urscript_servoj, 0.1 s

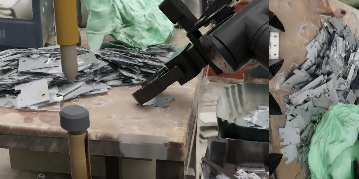R joints -38 -56 43 -118 -109 39 -65, 505 -215 109, 65 2 -76, 3 -100 0, 76. L joints -28 15 -41 -95 61 39 59, 570 51 14, 77 1 -63, 2 -100 1, 57. Camera 254 887 387, 34 -86 -38, -93 -36 -2
servoj([-0.6706, -0.9725, 0.7533, -2.0623, -1.9036, 0.6876, -1.1307]) # right
rq_move(50) # right
servoj([-0.4848, 0.2659, -0.7187, -1.6631, 1.0575, 0.6736, 1.0254]) # left
rq_move(102) # left

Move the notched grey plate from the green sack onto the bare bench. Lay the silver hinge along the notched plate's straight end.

servoj([-0.4891, 0.2737, -0.7191, -1.6642, 1.0649, 0.6885, 1.0245]) # left
rq_move(65) # left
